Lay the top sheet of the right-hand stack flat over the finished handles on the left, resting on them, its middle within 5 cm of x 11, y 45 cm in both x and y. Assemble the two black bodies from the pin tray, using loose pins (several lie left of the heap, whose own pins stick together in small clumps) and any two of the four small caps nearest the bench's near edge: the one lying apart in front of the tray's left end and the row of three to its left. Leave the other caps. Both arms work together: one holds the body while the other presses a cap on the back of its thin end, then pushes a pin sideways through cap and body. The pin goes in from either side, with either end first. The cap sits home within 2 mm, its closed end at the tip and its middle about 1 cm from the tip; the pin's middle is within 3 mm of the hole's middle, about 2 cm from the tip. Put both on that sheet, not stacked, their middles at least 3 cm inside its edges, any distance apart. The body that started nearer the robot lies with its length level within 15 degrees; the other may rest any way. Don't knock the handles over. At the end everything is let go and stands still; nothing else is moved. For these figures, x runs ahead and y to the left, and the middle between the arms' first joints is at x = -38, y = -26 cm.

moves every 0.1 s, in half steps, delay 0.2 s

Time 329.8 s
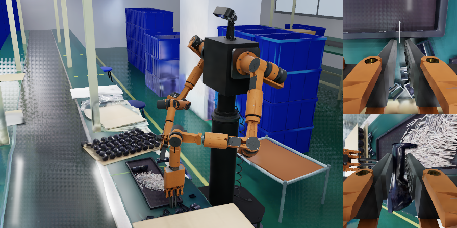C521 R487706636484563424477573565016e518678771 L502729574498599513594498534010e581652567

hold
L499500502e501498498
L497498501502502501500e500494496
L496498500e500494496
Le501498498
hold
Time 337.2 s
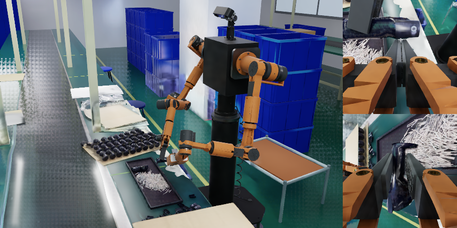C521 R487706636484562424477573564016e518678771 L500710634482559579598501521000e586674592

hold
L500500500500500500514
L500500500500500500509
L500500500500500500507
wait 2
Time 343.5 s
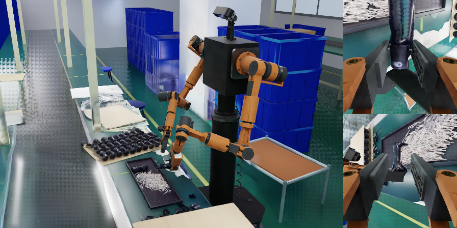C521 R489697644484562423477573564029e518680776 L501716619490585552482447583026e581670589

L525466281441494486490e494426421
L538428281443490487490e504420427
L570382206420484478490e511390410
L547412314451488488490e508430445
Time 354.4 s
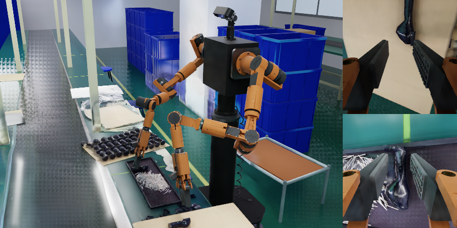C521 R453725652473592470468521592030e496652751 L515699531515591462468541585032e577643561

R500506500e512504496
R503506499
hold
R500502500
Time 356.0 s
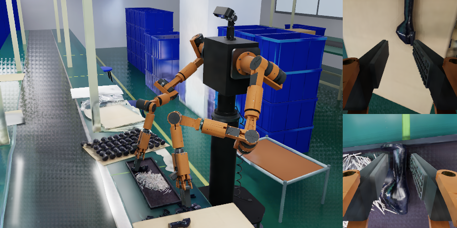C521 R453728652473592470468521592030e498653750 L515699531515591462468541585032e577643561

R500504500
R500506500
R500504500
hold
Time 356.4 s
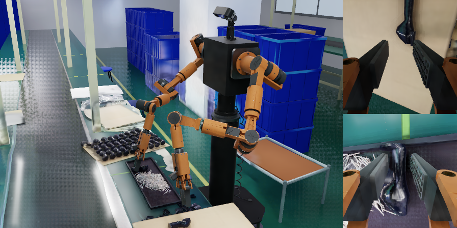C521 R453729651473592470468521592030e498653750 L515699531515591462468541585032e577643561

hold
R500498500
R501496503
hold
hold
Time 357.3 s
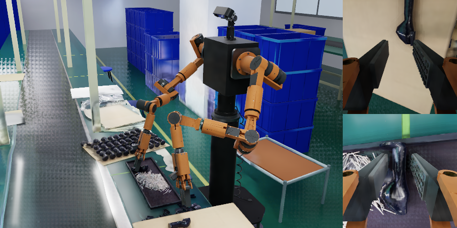C521 R453729652473592470468521592019e498653750 L515699531515591462468541585032e577643561

R500500500500500500484
R500500500500500500484
R500500500500500500484
R500456500
R502414501
R499402502
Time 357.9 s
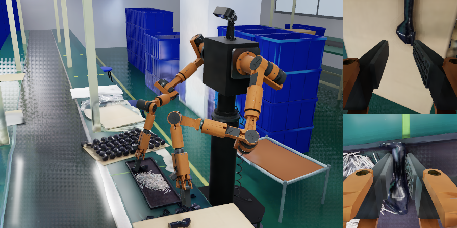C521 R453727652474592470468521592017e498653750 L515699531515591462468541585032e577643561

R501404503
R500446500
R500488500
hold
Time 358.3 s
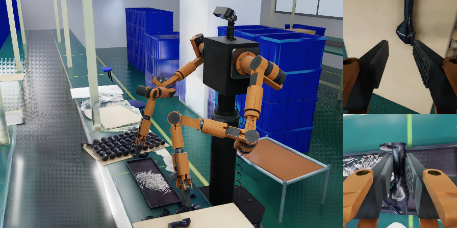C521 R453707651473591469468521592017e494649750 L515699531515591462468541585032e577643561

hold
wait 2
R501500498e500498500
R501500496500496500490e500500500
R504500495499492502490e499502502
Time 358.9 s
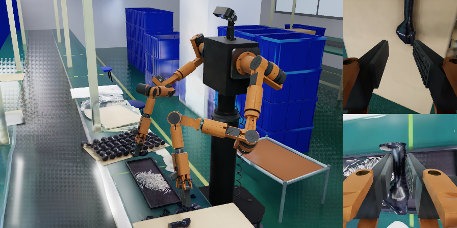C521 R454707652473591470468521592017e493649750 L515699531515591462468541585032e577643561

R507502494499488502490e499502504
R507504492501484503490e497502503
R511502489500480504490e498502506
R513502488499476504490e497506507
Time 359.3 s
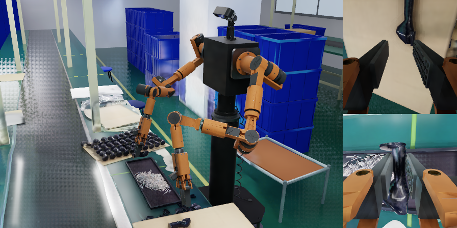C521 R455708651475591468459520589017e493649751 L515699531515591462468541585032e577643561

R515504489499474504490e496506509
R518504486498472506490e496506509
R521504484498470506490e496506509
R521504484500466506490e495504509
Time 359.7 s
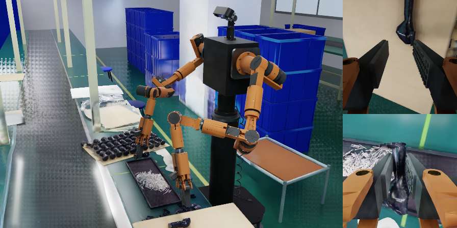C521 R458708648478590462441519579017e492650752 L515699531515591462468541585032e577643561

R523504483499464508490e496506511
R528502483496462509490e495510513
R527502485494460511490e494510517
R529504485494460511490e494510515
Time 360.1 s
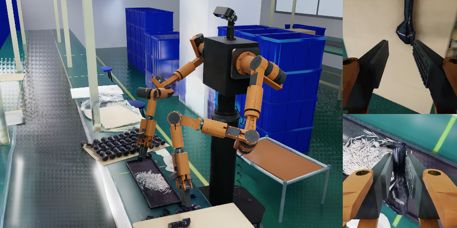C521 R463709644484589456420515559017e491652755 L515699531515591462468541585032e577643561

R532504484496458511490e495508513
R534502483493458512490e495508513
R535500486492458514490e496510518
R537500488492456514490e496510516
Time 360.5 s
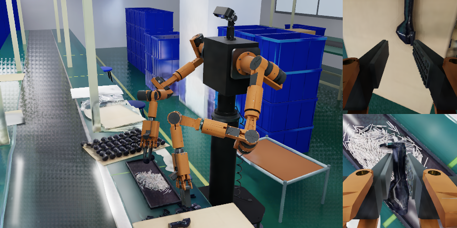C521 R470710641492585448405509529017e490654758 L515699531515591462468541585032e577643561

R537500488490456515490e496510518
R538500489490456515490e495510519
R540500490489456517490e496508518
R540498491487458517490e495510519
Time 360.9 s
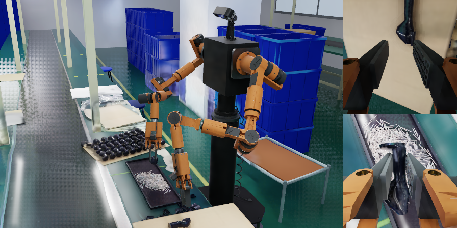C521 R478710638501581442400497494017e489656762 L515699531515591462468541585032e577643561

R539498493485458516490e494510521
R541496494485460518490e494510521
R540496496484462520490e497510520
R539496498484462520490e497510520
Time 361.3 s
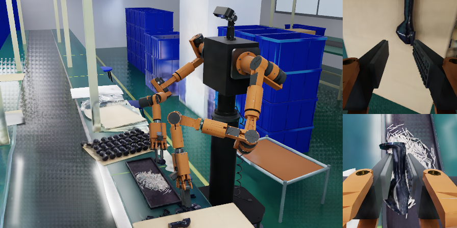C521 R487709636511575435409481463017e488658766 L515699531515591462468541585032e577643561

R537496499485464518490e497508518
R536494501483464517490e497508518
R535494503482466519490e497510520
R535494503482470519490e497508520
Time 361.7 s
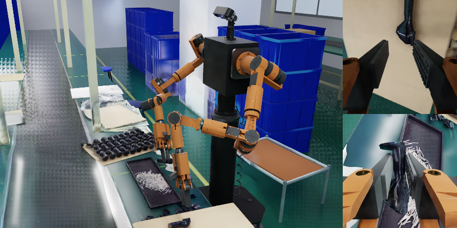C521 R496708636520569430428462442017e487660770 L515699531515591462468541585032e577643561

R533494502482470519490e497508518
R531492503483472517490e497508518
R528492504483474517490e497508518
R526494505483476517490e497508518
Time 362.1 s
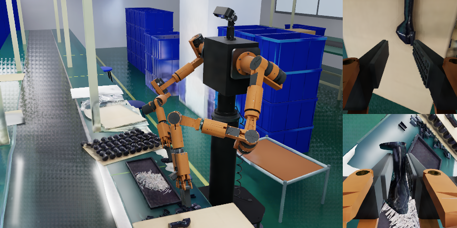C521 R503706636527563427450444434017e486662774 L515699531515591462468541585032e577643561

R526494505482478514490e497508518
R523494507484480515490e497506518
R521496506484484515490e498506516
R519496505484484513490e499506515
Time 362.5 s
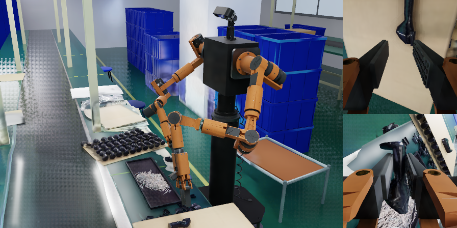C521 R508704637533557424471430435017e486663778 L515699531515591462468541585032e577643561

R517496506487486512490e500504511
R515494506488488510490e498504510
R513496505489488511490e499502508
R509498504490490509490e499502508
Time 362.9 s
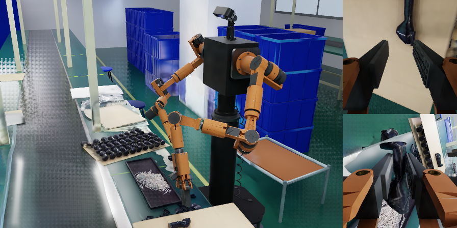C521 R512703639536551422486421441017e486664781 L515699531515591462468541585032e577643561

R509498504491492507490e499502508
R507498503493494506490e500502506
R506498502496496505490e500502504
R504498501497498503490e500502504
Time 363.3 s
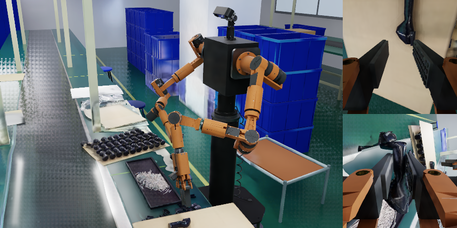C521 R514703639538549421494416445017e486665782 L515699531515591462468541585032e577643561

Re499500504
Re499500502
hold
hold
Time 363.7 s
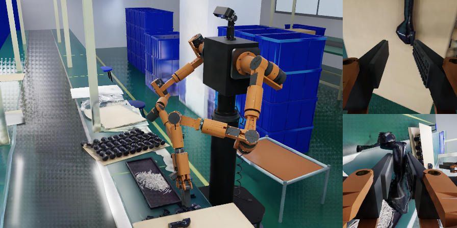C521 R515703640538548421496415447017e486665783 L515699531515591462468541585032e578644562

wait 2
L508516529508496501500e503514508
L530552601530488501500e513548528
L559578672552480498500e524580554
L580576701560478493500e536592569
L581554680554482493500e538582568
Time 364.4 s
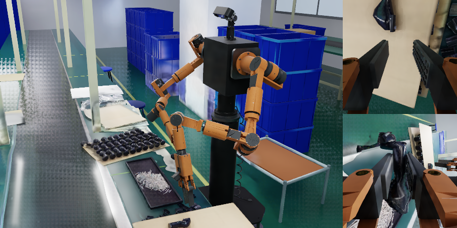C521 R515703640538548421496415447017e486665783 L520706546517596477462528588032e580649565

L556530617534490494500e531554548
L524510545514496497500e512520519
L505502508
hold
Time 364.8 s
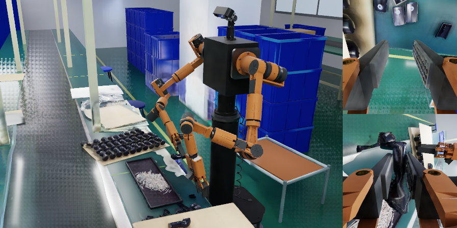C521 R515703640538548421496415447017e486665783 L534716577522597511453501588032e586664577

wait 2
L501526498500496500500e509508505
L502574494500490500500e521520517
L507584492500490500500e525522518
L505542498e514510509
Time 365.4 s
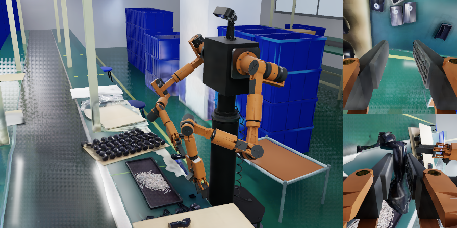C521 R515703640538548421496415447017e486665783 L534723577521597512449500586032e588665578

L502508501
hold
hold
hold
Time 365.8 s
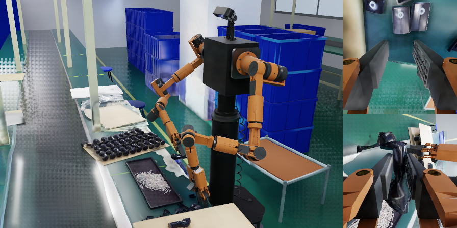C521 R515703640538548421496415447017e486665783 L535728577521597513447500585032e590667580

L500502500
L500504500
L500506500
L501506498
L500504500
L500504500
L500506500
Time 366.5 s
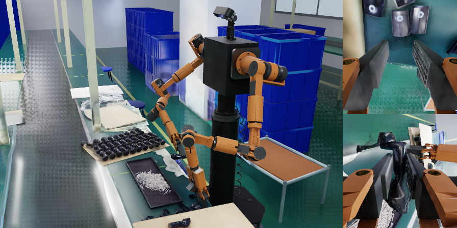C521 R515703640538548421496415447017e486665783 L535729576521597513447500585032e590667580

L500506500
L502504501
L500504500
L500506500
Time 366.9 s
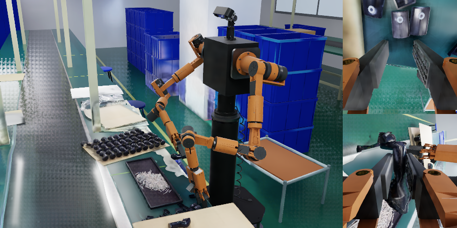C521 R515703640538548421496415447017e486665783 L535730576521597513447500585032e591668580

L500506500
L500500500
L500500500
L500500500
L500498500
L500498500
hold
L491496495e490496498
L474494484e474488496
L468492482e472488496
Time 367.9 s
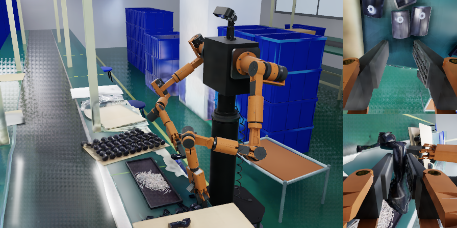C521 R515703640538548421496415447017e486665783 L535730576521597513447500585032e590668580

L485496490e486494497
L496500499
hold
hold
